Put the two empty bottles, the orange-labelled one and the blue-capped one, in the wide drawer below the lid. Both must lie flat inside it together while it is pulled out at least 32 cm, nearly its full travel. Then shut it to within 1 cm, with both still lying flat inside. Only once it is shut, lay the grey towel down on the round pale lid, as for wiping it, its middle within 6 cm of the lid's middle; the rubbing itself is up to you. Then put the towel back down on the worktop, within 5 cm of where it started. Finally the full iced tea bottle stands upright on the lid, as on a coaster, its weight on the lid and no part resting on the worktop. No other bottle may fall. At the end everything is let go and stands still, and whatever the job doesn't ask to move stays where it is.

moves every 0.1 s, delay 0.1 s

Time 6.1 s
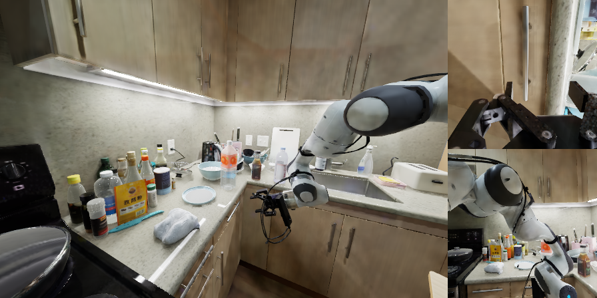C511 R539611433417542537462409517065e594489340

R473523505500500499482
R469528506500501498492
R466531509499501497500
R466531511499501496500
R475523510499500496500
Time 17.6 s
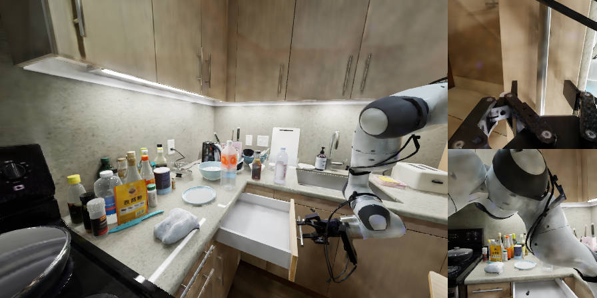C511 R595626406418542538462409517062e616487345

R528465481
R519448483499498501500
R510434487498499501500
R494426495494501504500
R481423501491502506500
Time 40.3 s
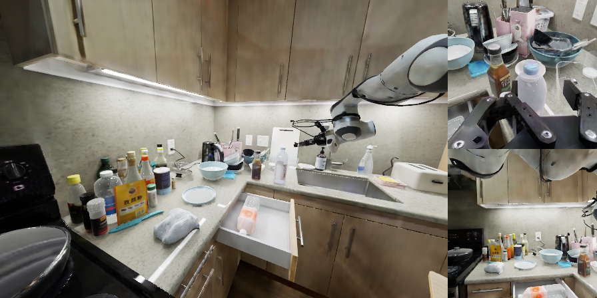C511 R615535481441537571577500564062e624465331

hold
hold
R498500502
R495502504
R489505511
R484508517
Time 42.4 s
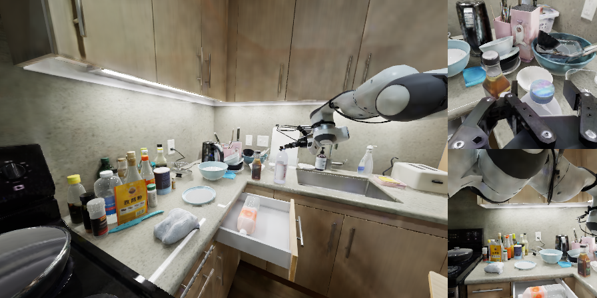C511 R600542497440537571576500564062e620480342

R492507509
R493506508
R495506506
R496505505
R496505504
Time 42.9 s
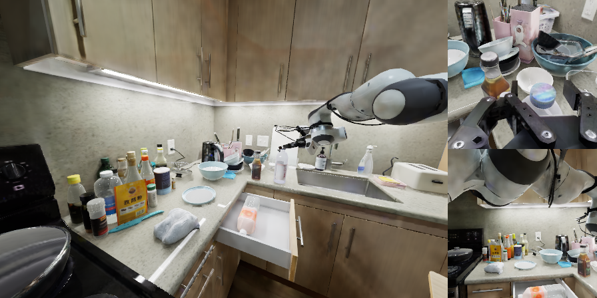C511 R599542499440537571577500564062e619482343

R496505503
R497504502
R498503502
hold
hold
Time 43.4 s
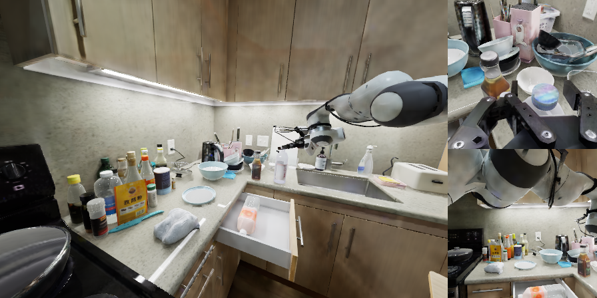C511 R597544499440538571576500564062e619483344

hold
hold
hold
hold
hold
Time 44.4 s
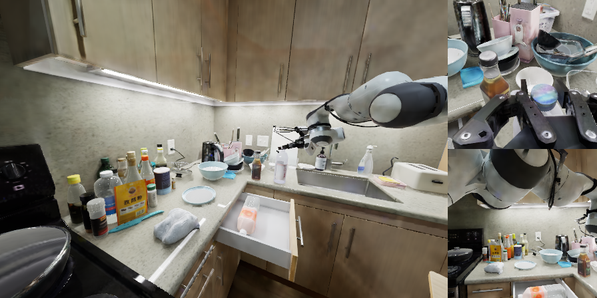C511 R598544500441538571577500564033e618483344

R500500499500500500467
R500500499500500500467
R500500499500500500467
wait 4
R500491498
R499481497
R493475487501495494490
R488470476501490489490
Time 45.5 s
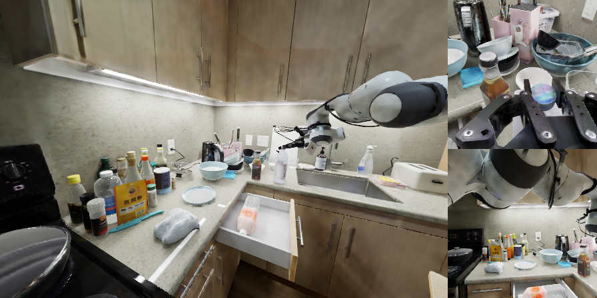C511 R597541499441539570575496566033e618481342

R482481465501486484490
R478493456501483482490
R477505451501481481490
R477512448501480480490
R478514447501479479490
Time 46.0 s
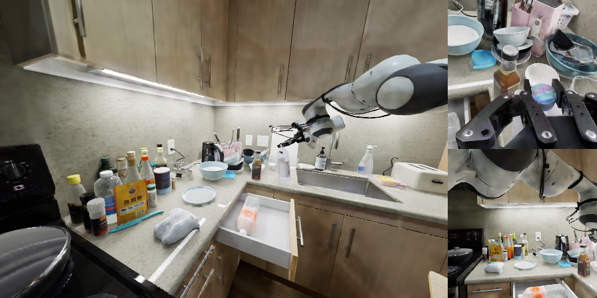C511 R590539489440552561561480577033e615474338

R478514447502479479490
R478512447502478480490
R479511447502478480490
R480511447502479480490
R480511447502479479490
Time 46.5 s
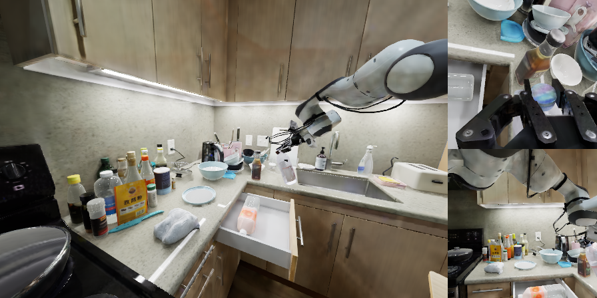C511 R582546474444567548534466588033e611467331

R480511448503479479490
R480511449503479479490
R482512451504480479490
R484513452504481479490
R486515453504482480490
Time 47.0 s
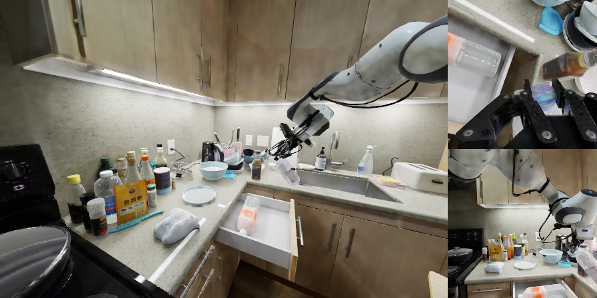C511 R574553459453581537502460591033e606462324

R488517453503482482490
R491520453503483483490
R493522454503483484490
R494522455503484484490
R494522455503484484490
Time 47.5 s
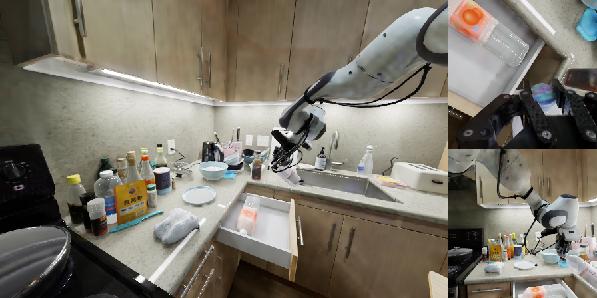C511 R569562444466589531476460589033e602458317

R493522456503484484490
R493522456503484485490
R493522457503484485490
R494521457503485485490
R494521458503485485490
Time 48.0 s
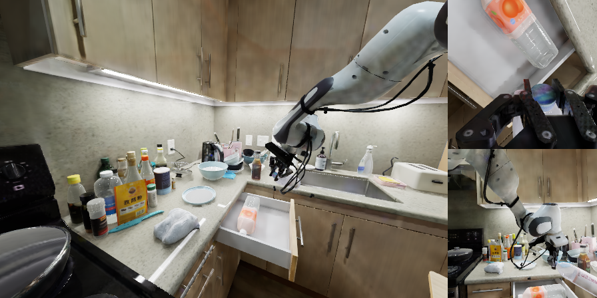C511 R565574428481594528450467580033e598456312

R493521458502486485490
R492521459502486485490
R492521459502486485490
R493521461502486486490
R493522462502487486490
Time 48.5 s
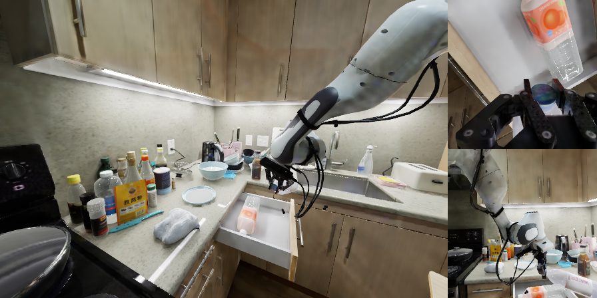C511 R561585413496596527431478569033e593456306

R494525464503487486490
R493527466503487486490
R493530469503488486490
R493532471503488487490
R494534474503489487490
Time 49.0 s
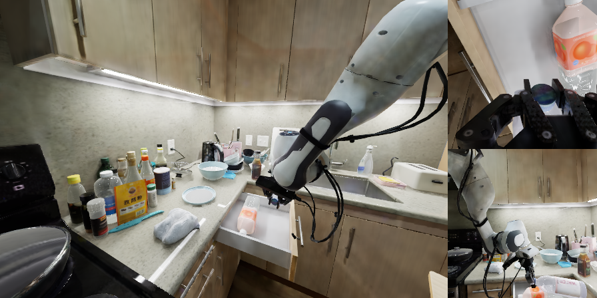C511 R557594399507596528420488559033e586457301

R495534476503489487490
R496537482503490489490
R496540487503491490490
R498539492503493492490
R500542498502495494490
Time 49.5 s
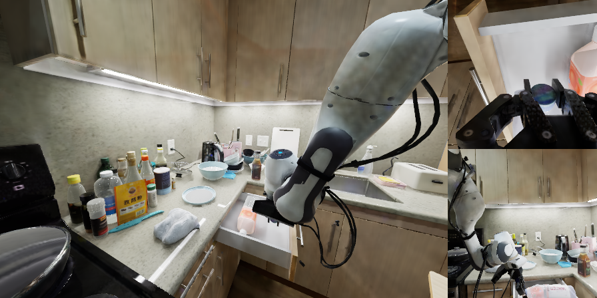C511 R555608389516594531413498549033e574464298

R499542502502497497490
R498540506
R497536509
R497525510
R496521510
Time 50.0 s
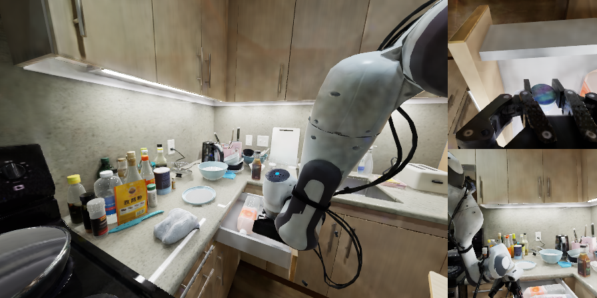C511 R556621388518592533412501547033e567473300

R495518509
R495517507
R495517507
R496516506
R496516506
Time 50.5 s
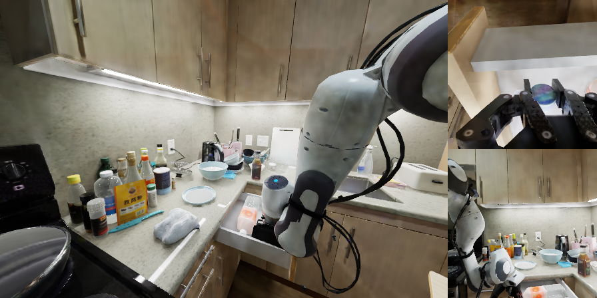C511 R556625388519592534411501546033e564477302

R496515506
R496513506
R496511506
R496509506
R496508505
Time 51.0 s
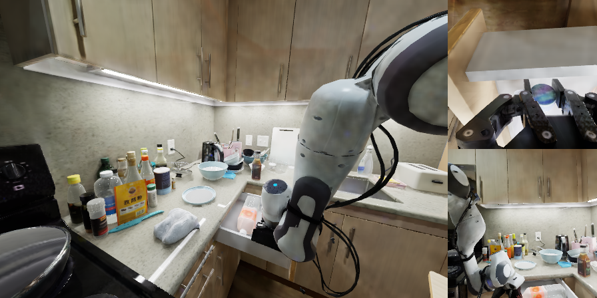C511 R556628389519592534411501546033e563480303

R496506505
R497506505
R497505505
R497505505
R497505504
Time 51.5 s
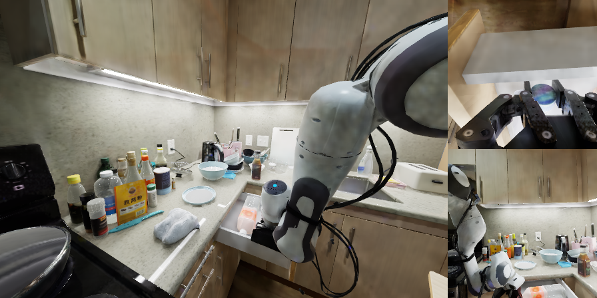C511 R555629389518593533412500548033e563480304

R498503503
R499502502
hold
hold
hold
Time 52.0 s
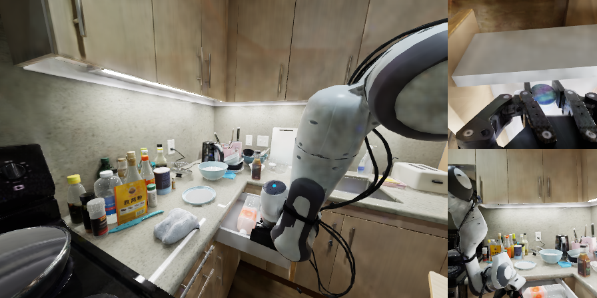C511 R555630390517593533412500547033e563481305

hold
hold
R501499499500500499518
R501499499500500499518
R501499499500500499518
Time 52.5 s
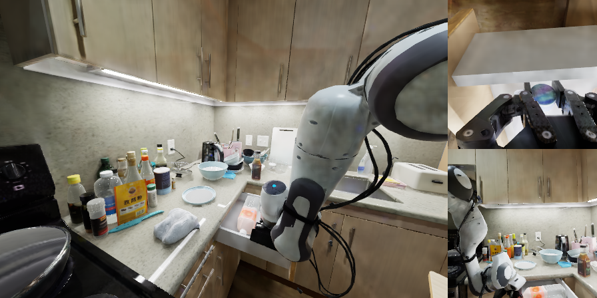C511 R555630390517593533412500547039e563481305

R501499499500500500511
hold
hold
hold
hold
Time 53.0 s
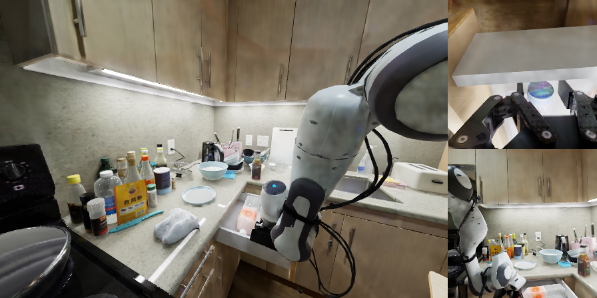C511 R555630390517593533412500547050e563480305

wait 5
R500492499
R500486500
R501470500499497499500
R503456499498495499500
R508446497496490499500
R514440494493486498500
R522448493491481497500
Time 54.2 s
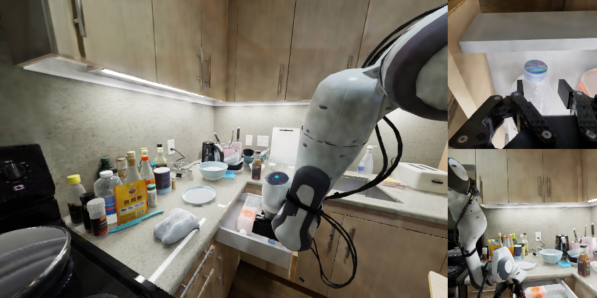C511 R556618393515592535408500539050e569473303

R528457493490477497500
R534472494490475497500
R537483495490474497500
R537490496490473497500
R535493498491472498500
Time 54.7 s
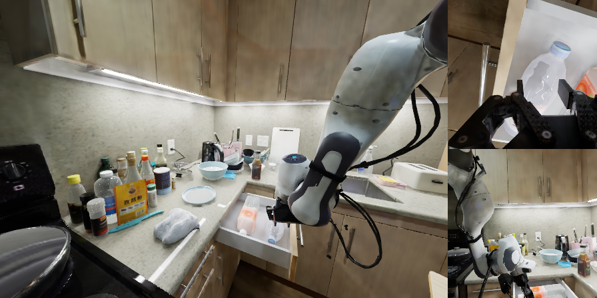C511 R569609392510596527401508506050e586461308

R534493500492472498500
R533492501493472499500
R533492502493472499500
R533492502493472499500
R535492502493472498500
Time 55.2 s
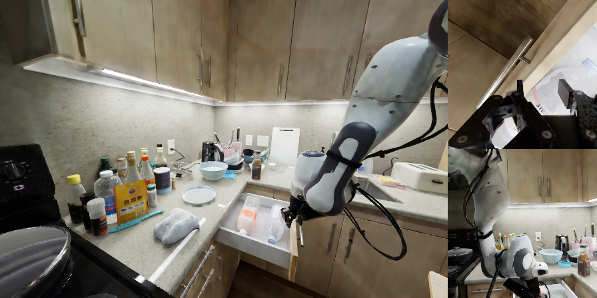C511 R581609393504598521404509474050e600458315

R536493501493473497500
R537493500492473496500
R537494500492473496500
R535496501492473496500
R534498504492473497500
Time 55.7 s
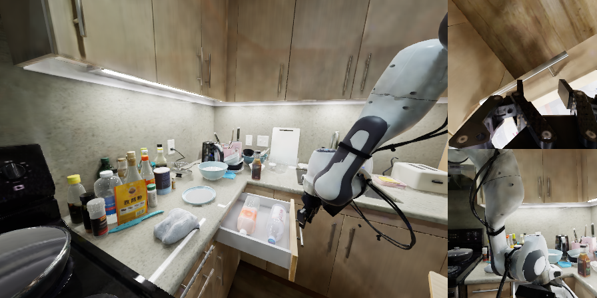C511 R594609393501599513419508442050e613456319

R529505507492473497500
R525512511492473497500
R518524515492474496500
R512535518492474496500
R508541518492478497500
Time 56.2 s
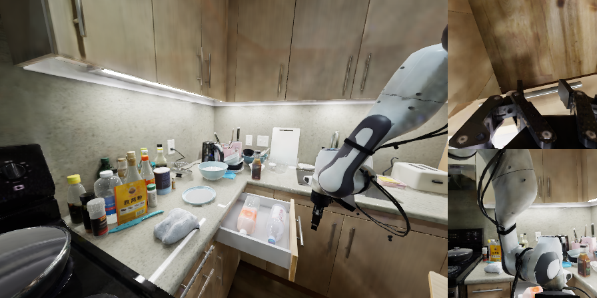C511 R604614395502600504446504416050e620460324

R505542517494483498500
R505538516495488498500
R504526513497492498500
R504521512498495498500
R505517511498497498500
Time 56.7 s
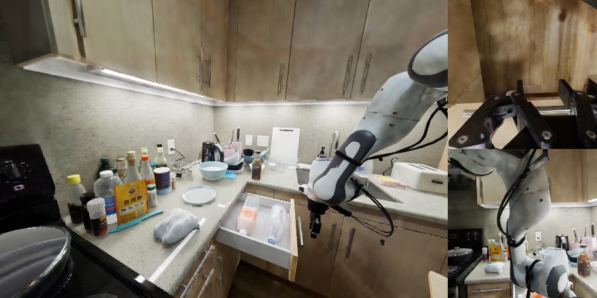C511 R604624397502600500457501410050e621467332

R506516510
R506516509
R507515508499498498500
R506512508
R506512508
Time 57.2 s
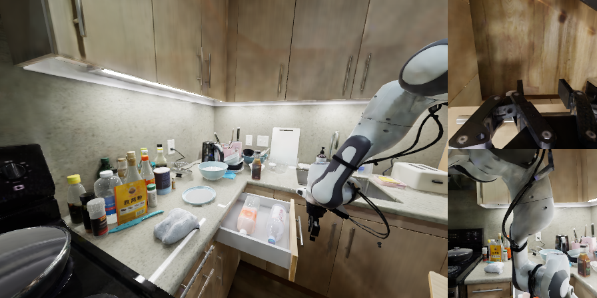C511 R604628398502600498459499409050e621470335

R506512508
R506512508
R505510508
R505508508
R504506508
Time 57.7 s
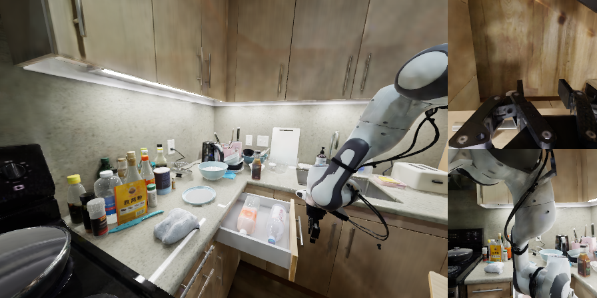C511 R604631397502600497459499409050e621472337

R504505508
R504504508
R504504508
R503504507
R502504505
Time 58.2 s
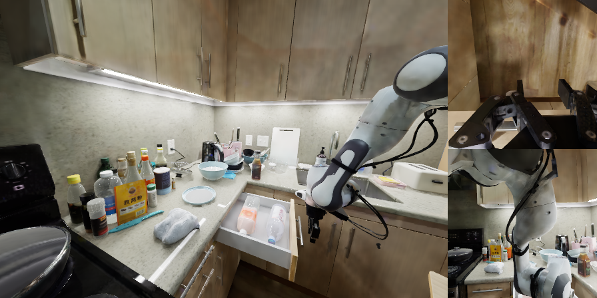C511 R605631399503600498461500408050e621473337

R500503503
hold
hold
hold
R500498499
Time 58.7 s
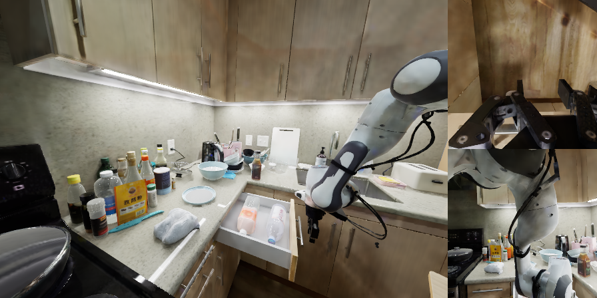C511 R605632400504600498459500409050e622474338

R500498499
R500498499
R500498499
R500498499
R500498499
R500498499
R498498500500500500537
R497498500500500500537
R493498502500500500534
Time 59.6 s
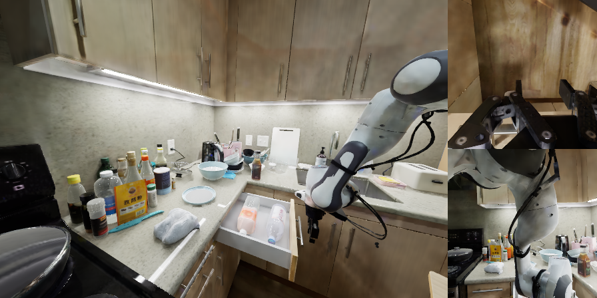C511 R605632400504600498459500409062e621474338

R489498504500500500525
R485498506500500500517
R482499508500500500508
R479500509500501501500
R477502510
